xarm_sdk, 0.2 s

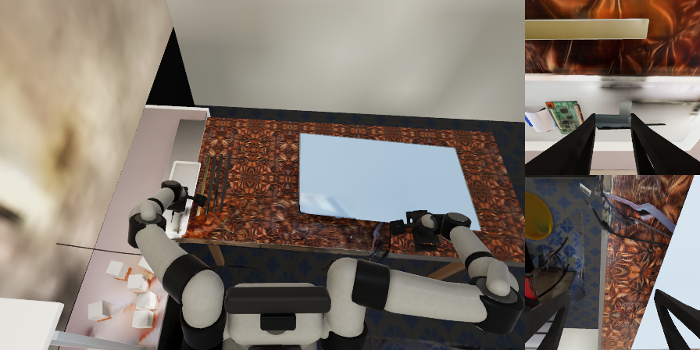R 286 -489 162, 0 0 -100, 100 1 0, 89. L 461 375 25, 1 16 -99, -100 7 0, 35. Camera -94 23 1205, 52 1 -86, 1 -100 -1
right.set_servo_cartesian([286.5, -489.1, 161.9, 179.9, 0.2, 90.9])
right.set_gripper_position(841)
left.set_servo_cartesian([460.6, 375.1, 25.3, 179.9, 9.2, -93.9])
left.set_gripper_position(334)

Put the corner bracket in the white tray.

right.set_servo_cartesian([286.2, -489.4, 162.0, 179.9, 0.2, 90.9])
right.set_gripper_position(840)
left.set_servo_cartesian([459.2, 379.9, 18.1, 179.7, 10.2, -94.1])
left.set_gripper_position(299)
